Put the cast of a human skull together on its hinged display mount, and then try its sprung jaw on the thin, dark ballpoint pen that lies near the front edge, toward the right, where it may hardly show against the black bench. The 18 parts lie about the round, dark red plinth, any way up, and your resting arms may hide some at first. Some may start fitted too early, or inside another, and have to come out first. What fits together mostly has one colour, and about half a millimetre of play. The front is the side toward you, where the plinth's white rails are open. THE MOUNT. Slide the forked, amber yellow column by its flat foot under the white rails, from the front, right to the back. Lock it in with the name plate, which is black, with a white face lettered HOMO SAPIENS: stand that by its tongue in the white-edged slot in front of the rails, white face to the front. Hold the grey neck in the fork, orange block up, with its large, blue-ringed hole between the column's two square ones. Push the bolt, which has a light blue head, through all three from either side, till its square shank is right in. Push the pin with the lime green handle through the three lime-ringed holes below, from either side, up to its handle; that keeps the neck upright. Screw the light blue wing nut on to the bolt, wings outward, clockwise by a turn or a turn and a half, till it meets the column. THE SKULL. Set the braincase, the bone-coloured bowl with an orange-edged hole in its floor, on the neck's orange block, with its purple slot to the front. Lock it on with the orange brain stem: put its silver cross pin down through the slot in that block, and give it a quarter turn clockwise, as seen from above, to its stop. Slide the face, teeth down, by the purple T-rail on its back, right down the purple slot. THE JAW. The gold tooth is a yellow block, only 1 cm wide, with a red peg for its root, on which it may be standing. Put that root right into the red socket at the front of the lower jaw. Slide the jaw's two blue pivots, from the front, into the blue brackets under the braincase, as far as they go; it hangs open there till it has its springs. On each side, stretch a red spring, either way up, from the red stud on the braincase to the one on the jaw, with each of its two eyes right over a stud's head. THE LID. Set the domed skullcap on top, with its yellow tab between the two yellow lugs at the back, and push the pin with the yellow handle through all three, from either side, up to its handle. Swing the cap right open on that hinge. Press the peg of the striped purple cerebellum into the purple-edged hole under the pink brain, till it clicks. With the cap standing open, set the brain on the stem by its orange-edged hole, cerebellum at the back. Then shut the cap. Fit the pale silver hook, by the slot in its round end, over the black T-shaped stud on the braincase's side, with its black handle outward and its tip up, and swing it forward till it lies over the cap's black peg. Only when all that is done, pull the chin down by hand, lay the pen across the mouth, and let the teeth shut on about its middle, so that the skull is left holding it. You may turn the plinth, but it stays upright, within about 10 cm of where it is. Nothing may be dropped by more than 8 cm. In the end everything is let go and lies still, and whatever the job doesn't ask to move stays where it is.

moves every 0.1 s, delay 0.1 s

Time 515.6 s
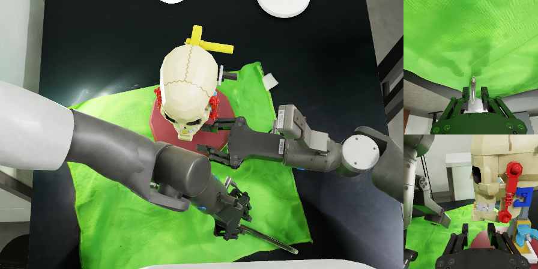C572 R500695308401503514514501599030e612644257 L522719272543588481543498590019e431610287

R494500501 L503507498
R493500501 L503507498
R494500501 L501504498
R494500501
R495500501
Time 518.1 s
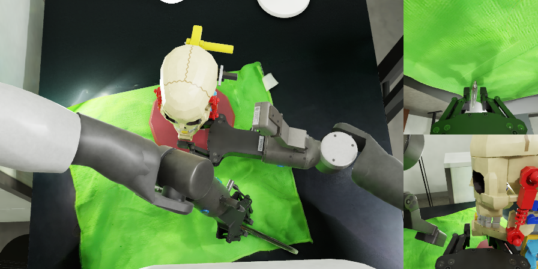C572 R491695309401504514514501599025e607647259 L524721271543588481543499590016e432613287

R500500500500500500475 L500500500500500500484
R500500500500500500480 L500500500500500500493
R500500500500500500480 L500500500500500500495
R500500499500500500480 L500500500500500500495
L500500500500500500495
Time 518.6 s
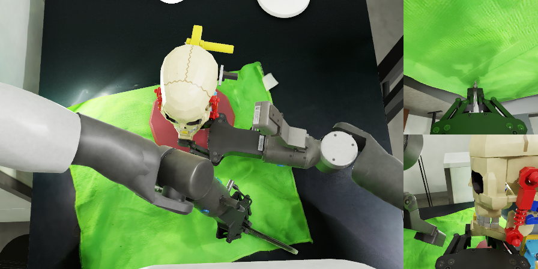C572 R492695310401504514514501599022e607647259 L524721271543588481543499590006e432613287

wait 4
L500500500500500500514
L500500500500500500512
L500500500500500500510
hold
hold
hold
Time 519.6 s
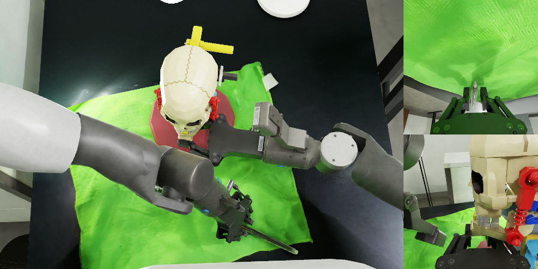C572 R491695309401504514514501599022e607647259 L524721271543588481543499591017e432613287

hold
L501501500
L501502500
L501503499
L502503499
L501503499
L500503499
L499503500501501500483
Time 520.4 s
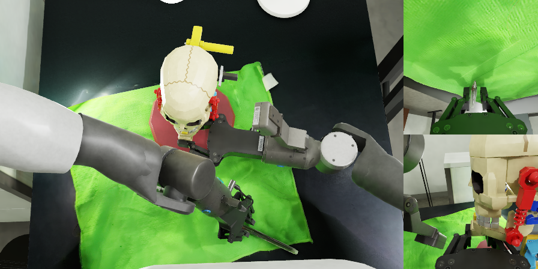C572 R492695309401504514514501599022e607647259 L524722271544588480542499591017e433613287

L499503500501501500483
L499502500500500500492
L499501500500500500494
L499501500500500500494
L499501500500500500494
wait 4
R500502502503500500490 L498495501
R500503504506500499490 L497489501
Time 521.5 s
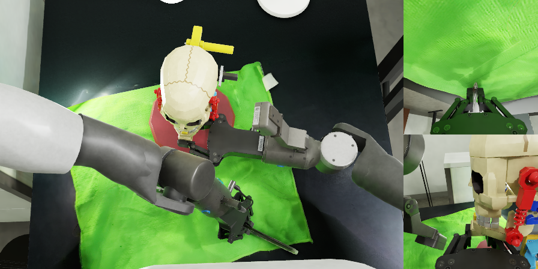C572 R492695309401504514514501599022e607647258 L524722271544588480543499590008e433613287

R499504505507500499490 L498484501501499499494
R499503503505500500490 L501487501
R499502503505500500490 L498488502501499498494
R500503504506500499490 L494488503502498497494
R500503504506499499490 L492488503502498497494
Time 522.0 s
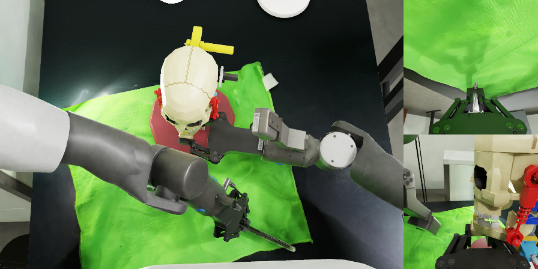C572 R492696311401503515514489598022e606648259 L522717272545587483541497591008e429610286

R500503504505499499490 L493490501501498498494
R500502504505500499490 L494491502502499498494
R499502504505500499490 L493492502502499498494
R499502503504500499490 L494492501502499499494
R500502503504500500490 L495492501502499499494
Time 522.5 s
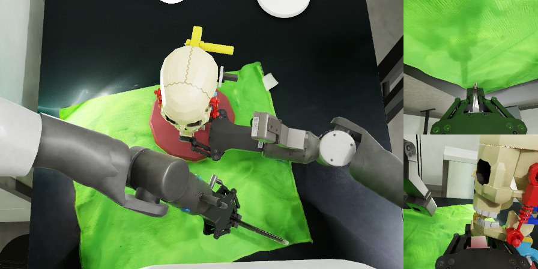C572 R492697313401504515514480597022e605648260 L518714273548587487538493592008e422607284

R500502503503499500490 L496493501502499499494
R500502503503500499490 L495494501502499499494
R500502502 L497495500
R500501501502500499490 L497495501501500499494
R500501502 L497495501
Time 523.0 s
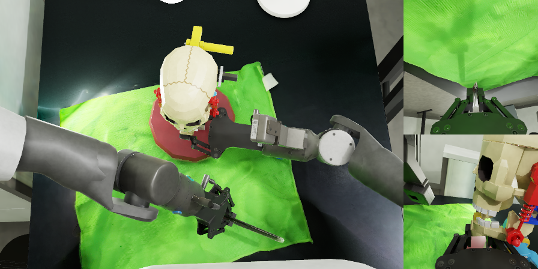C572 R492698314401504515513475596022e604649260 L516712274550586490536490593008e419606282

R500501502502499500490 L497495501502500499494
R500501502503500500490 L498495500
R500501502 L498495500
R500501502501500500490 L498496501501499499494
R500501502502499500490 L498496500
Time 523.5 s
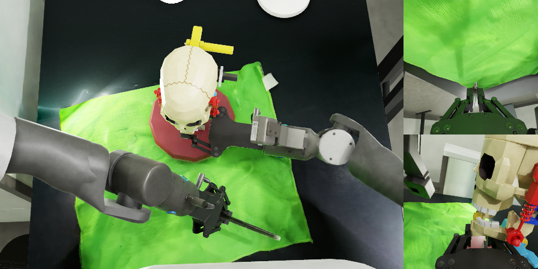C572 R492698314401504515513472595022e604649261 L514710274550586492535488593008e417605281

R499502502 L498496499
R500501502502500499490 L498495500501500499494
R500501502 L498495501
R500501502502500499490 L499496500
R500502502 L499496500501500499494
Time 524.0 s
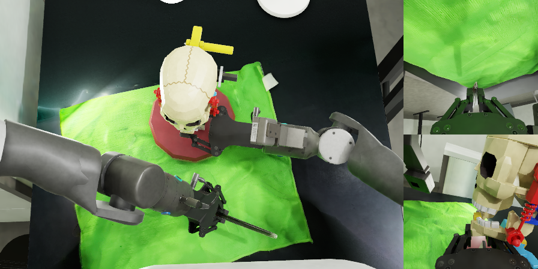C572 R492698315401503514512469594022e603649261 L512709275551586494534487593008e414604280

R500501502502500500490 L499495500
L500496500
L501497500
L501497499
L501497499
L501498499
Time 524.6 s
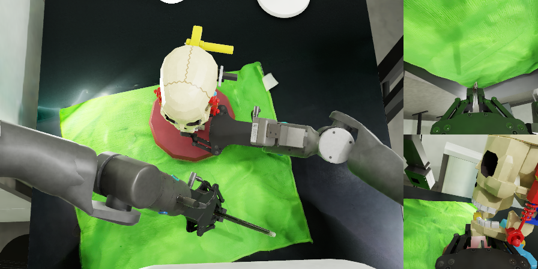C572 R492698315401503514512467594022e603649261 L511709275551586495533486593008e413603280

L501499499
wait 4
L496496503502499498494
L492492505503498497494
L489492506503497498494
L492494504
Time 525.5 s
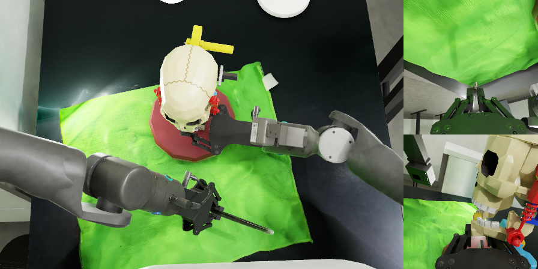C572 R492699315401503514512467594022e603649261 L510706276554584498532482593008e410602277

L493494505501498498494
L491493506501498497494
L489492506501497497494
L492494504501498498494
L492495505501498498494
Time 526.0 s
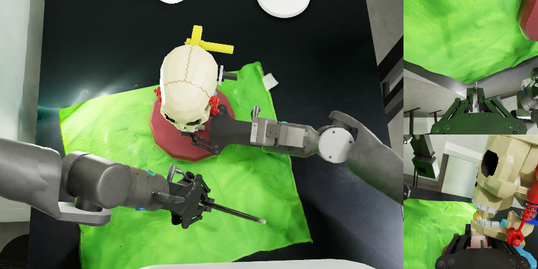C572 R492699315401503514512467594022e603649261 L506703279558582501528479594008e404600273

L490494506501498498494
L489493507501497498494
L492494505
L492495504502499499494
L490494505503499499494
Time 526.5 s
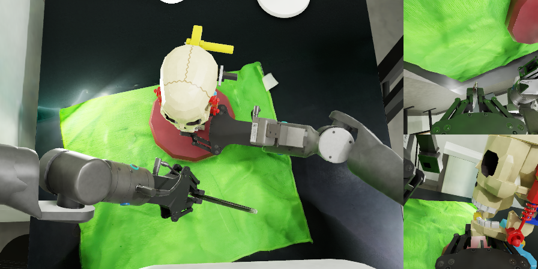C572 R492699315401503514512467594022e603649261 L502699282560579505524476594008e399597267

L489493507502498499494
L492494505
L492495506501498499494
L491494507502498498494
L490494509502498498494
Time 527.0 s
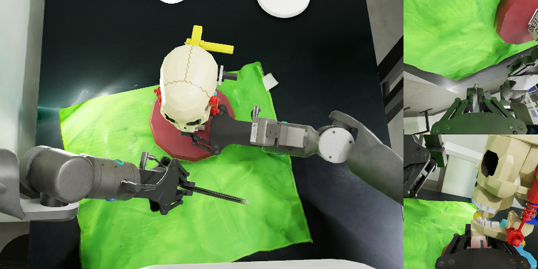C572 R492699315401503514512467594022e603649261 L498696285562578509521472594008e394596262

L493495506e491504487
L493495507501497497494e490506484
L492493509501496495494
L491492510500496495494
L492495508500497497494
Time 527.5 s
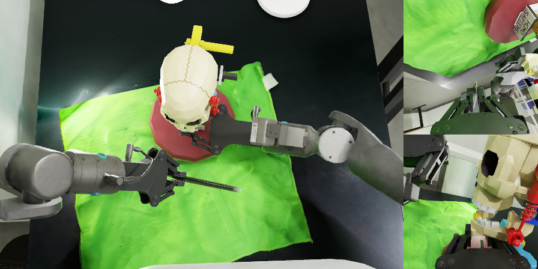C572 R492699315401503514512467594022e603649261 L494692289566574513515469594008e389597255

L492495508500497497494
L491494508500497496494
L490493511501496496494e491508481
L492496508501497497494e493508485
L493497509501498499494
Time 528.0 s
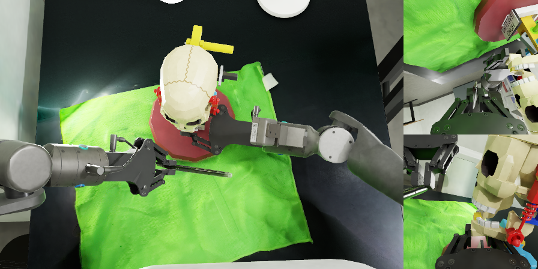C572 R492699315401503514512467594022e603649261 L491689292570569516510468594008e386598249

L492499510502498502494
L491498512504498502494
L492498511503498502494
L493500509503499504494
L493503509504500505494
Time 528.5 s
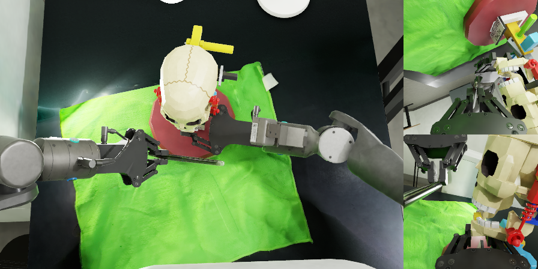C572 R492699315401503514512467594022e603649261 L487688297568570521507464593008e385598246

L495503507504501505494
L495503505503501506494
L495503505502501505494
L496502504502501504494
L496502504502500503494
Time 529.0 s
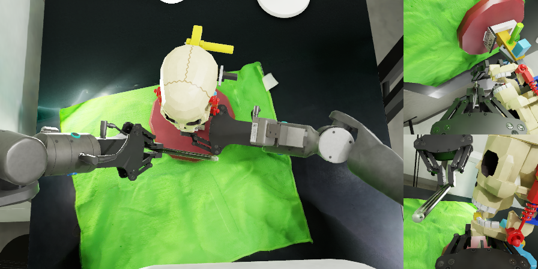C572 R492699315401503514512467594022e603649261 L485689300563574524512460591008e386594249

L498501504
L500501504
L499501505
L499500506
L500500505500500501494
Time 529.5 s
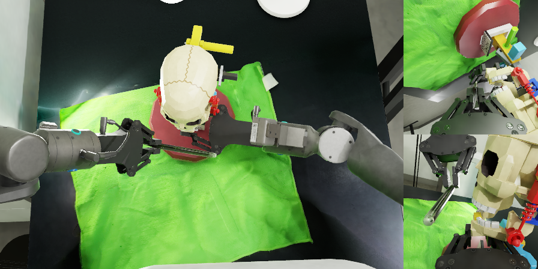C572 R492699315401503514512467594022e603649261 L484689302561575526512459590008e387593251

L500500504
L499500505e499505500
L499500506e499505499
L499500506
L499501505501500501494
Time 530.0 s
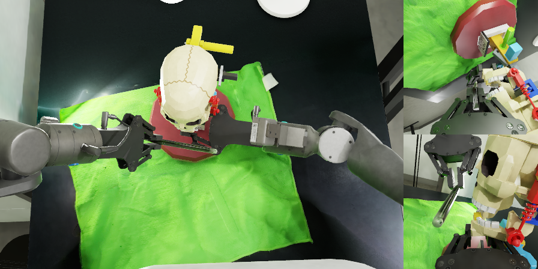C572 R492699315401503514512467594022e603649261 L484689304561575525513459590008e388593252

L499501505
L499501505
L499500504
L500500502
hold
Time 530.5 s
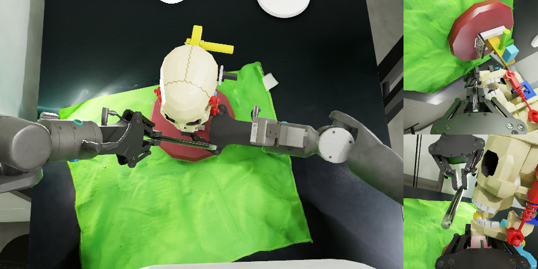C572 R492699315401503514512467594022e603649261 L484689305560575526514458590008e388593252

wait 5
L501501502500498503494
L501503504499496506494
L503501505500498504494
L503499506500499502494
L501500508
L501499509
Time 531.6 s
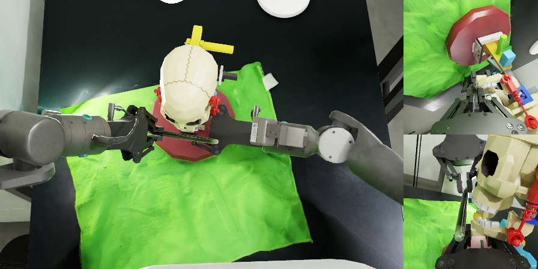C572 R492699315401503514512467594022e603649261 L485690308555579528512460591008e390592256

L500500505
L500500504
L500500505
L501499505
L501499504
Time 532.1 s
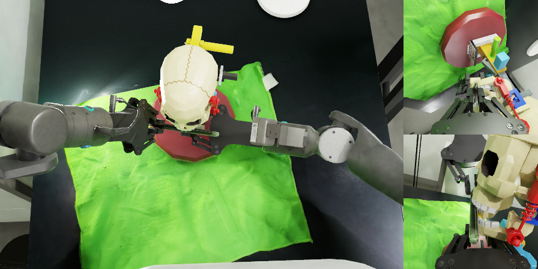C572 R492699315401503514512467594022e603649261 L485690311554579528512460591008e392592258

L500499504
L500499505
L500499503
L501499502
L501498502
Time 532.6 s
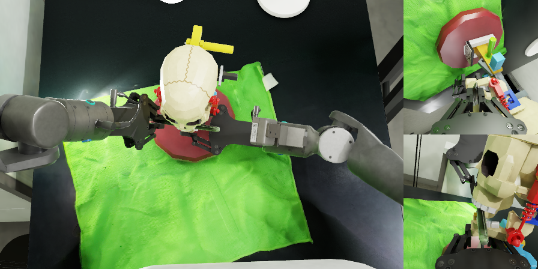C572 R492699315401503514512467594022e603649261 L485689313554579528512460591008e392592259

L500498501
hold
R499500499498500500490
R499499497496500501490
R499499498497500501490
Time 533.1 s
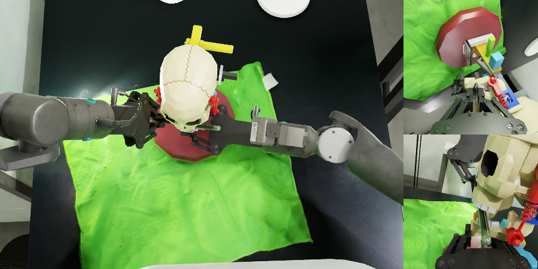C572 R492698315401503514512468594022e603649261 L486689313555579528512460591008e392592259

R500499497496500500490
R500499497495500500490
R500499497496500500490
R500499497496501501490
R500499497495501501490
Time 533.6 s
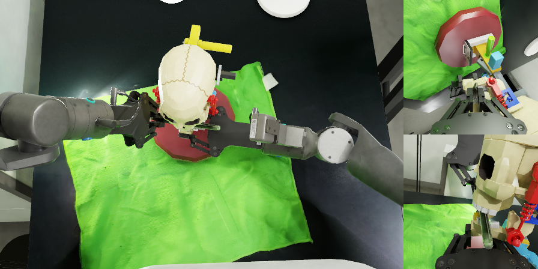C572 R492698314401503514513475596022e603649261 L486689313555579528512460591008e392592259

R501500497496500500490
R501499497496500500490
R501498497495500500490
R500498498497500501490
hold
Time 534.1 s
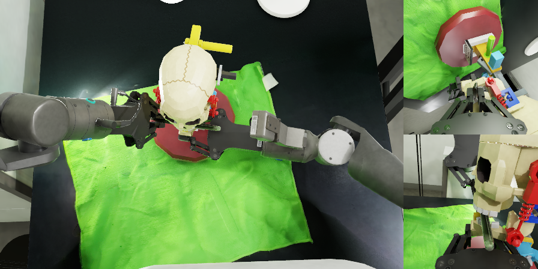C572 R492698313401504514513482597022e604648260 L486689313555579528512460591008e392592259

hold
hold
hold
R499500500500500500514
R499500500500500500510
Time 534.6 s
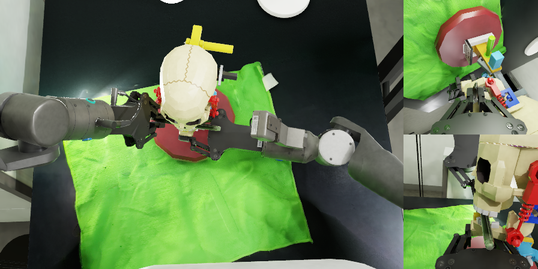C572 R492697313401503514513482597022e604649260 L486689313555579528512460591008e392592259

R499500500500500500508
hold
R505501500 L500500500500500500514
R509501499 L501499500500500500509
R514501500 L501499500500500500506
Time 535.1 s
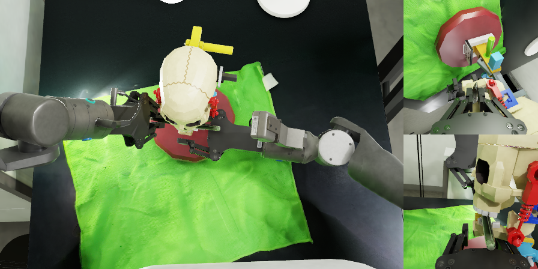C572 R492698312401503514513482597030e604648260 L485689313554579528512460591012e392592259

R515500499
R513499499
R514499499 L500497499
R515499499 L499496499
R516500499 L498496498
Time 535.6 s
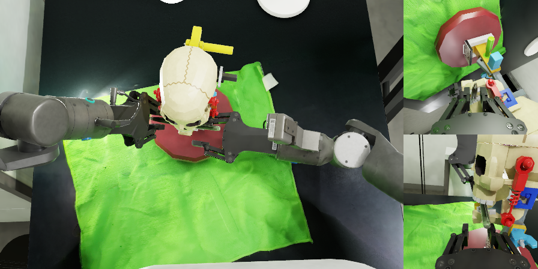C572 R498698311401503514513482597030e608647258 L485688313554579528512460591016e392591259

R510499499 L499497498
R509499500 L496496498
R510498499 L494495497
R512499500 L494494497
R511499499e505500493 L495494497
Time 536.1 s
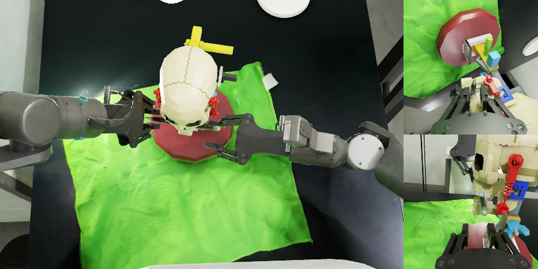C572 R504698311401503514513482597030e611645257 L483686312554579528512460591016e391591256

R508499500e503501494 L497496498
R504500500 L497496498
L496496497
L495496498
L496496498
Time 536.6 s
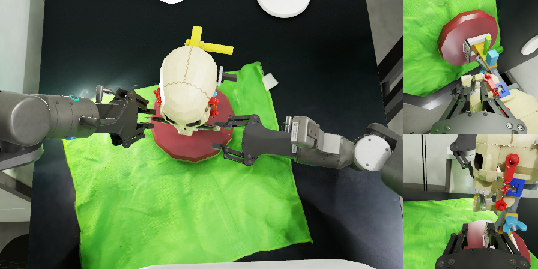C572 R507698310401503514513482597030e612645255 L481684312554579528512460591016e389590253

L496496498
L497496497
L497497498
L498498498
L498498498
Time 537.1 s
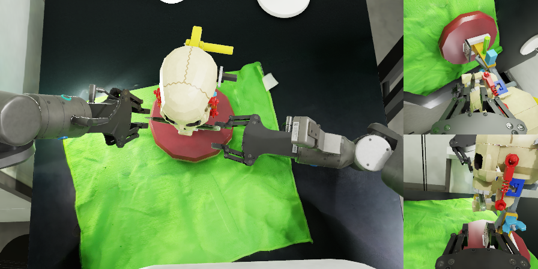C572 R507698310401503514513482597030e612645255 L479682311554579528512460591016e387590250

L498498498
L498498498
L498498498e496505493
L498497498e496505493
L498497499
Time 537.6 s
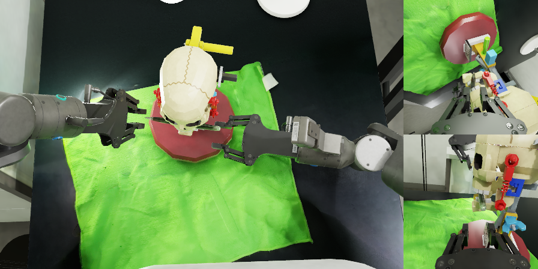C572 R507698310401503514513482597030e612645255 L478681311554579528512460591016e386590248

L498497498
L498497499
L497497499
L498498499
hold
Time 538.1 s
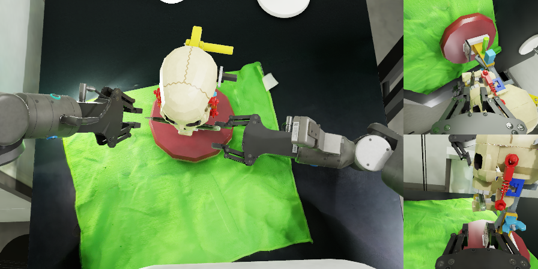C572 R507698310401503514513482597030e612645255 L476680311554579528512460591016e385591246

L501500498
L501500498
hold
hold
hold
